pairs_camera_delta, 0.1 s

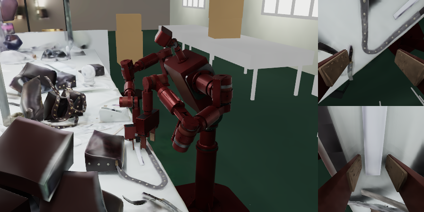R -128 241 1780, 0 94 34, -98 7 -20, 37. L -50 167 1406, 0 94 34, 46 -31 83, 74. Base. Head -22 60. Camera 853, 0 -94 -34

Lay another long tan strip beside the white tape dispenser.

R: position x=+0 y=+0 z=+0 grip=-1 | L: position x=+0 y=+0 z=+0 grip=+1 | base forward=+0 left=+0 turn_left=+0.0
